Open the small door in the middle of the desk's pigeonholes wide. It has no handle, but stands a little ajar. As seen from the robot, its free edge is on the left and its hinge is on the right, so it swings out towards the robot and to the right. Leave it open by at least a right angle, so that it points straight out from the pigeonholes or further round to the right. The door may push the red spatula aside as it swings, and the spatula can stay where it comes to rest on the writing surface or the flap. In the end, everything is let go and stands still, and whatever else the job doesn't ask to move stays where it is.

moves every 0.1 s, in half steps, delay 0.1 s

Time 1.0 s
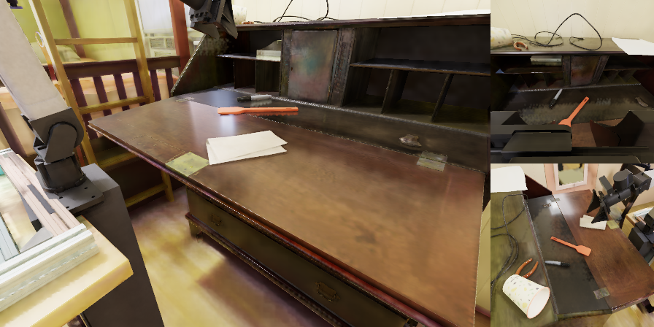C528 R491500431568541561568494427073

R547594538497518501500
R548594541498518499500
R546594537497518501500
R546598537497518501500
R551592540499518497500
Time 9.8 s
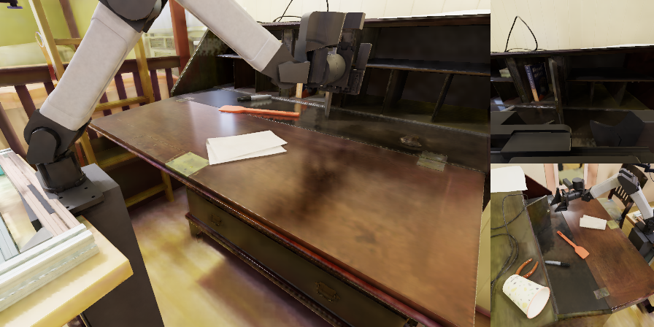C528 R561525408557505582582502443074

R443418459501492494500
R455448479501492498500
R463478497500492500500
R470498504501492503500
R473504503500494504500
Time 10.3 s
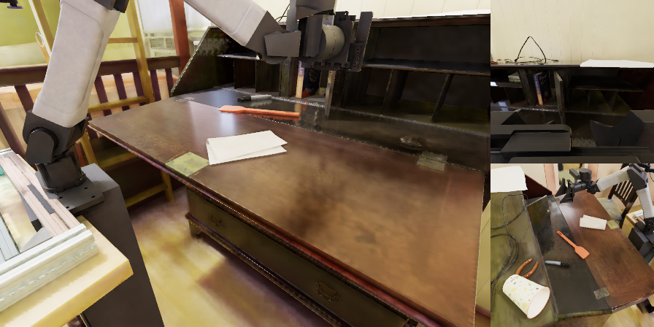C528 R556514401556502583583500444074

R475498504501494503500
R476498505
R482492504
R487486502
R492486502
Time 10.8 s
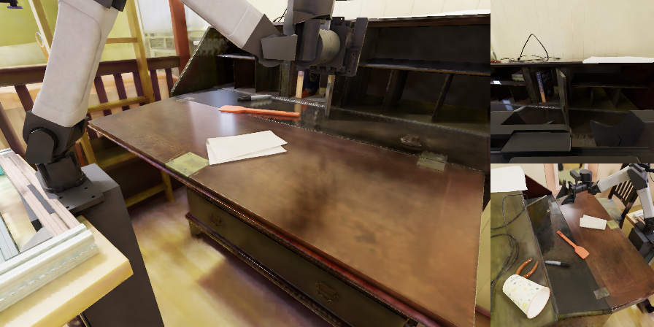C528 R554515401554504584584501445074

R496492502
R499502502
R500506500
R500506500
hold
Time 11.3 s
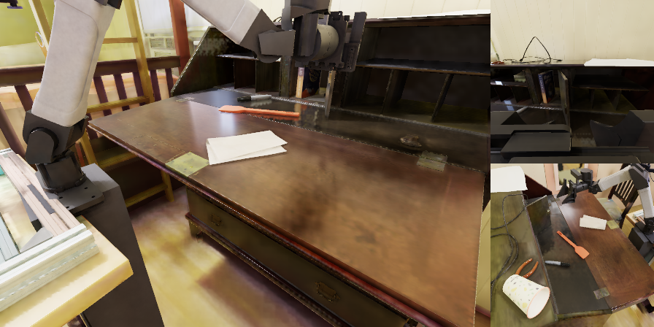C528 R553513401554503584584501446074

hold
hold
hold
hold
hold
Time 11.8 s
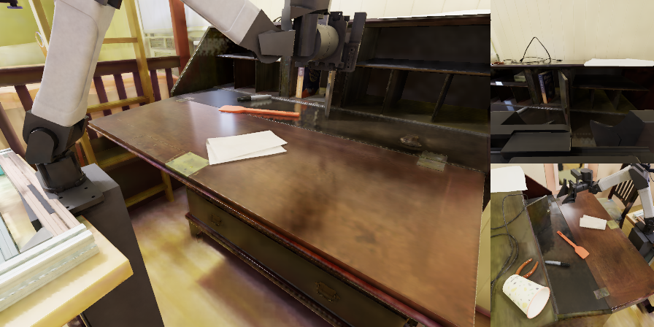C528 R553513401554503584584501446074

R502504501
hold
hold
hold
hold
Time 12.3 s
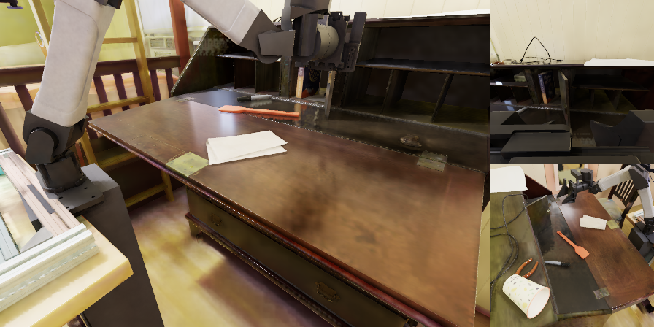C528 R553513401554503584584501446074

hold
hold
hold
hold
hold
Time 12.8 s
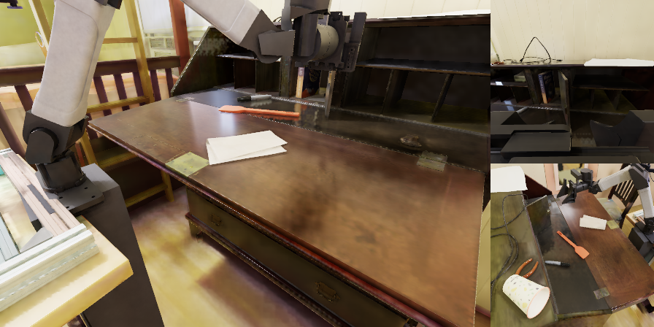C528 R553513401554503584584501446074

done
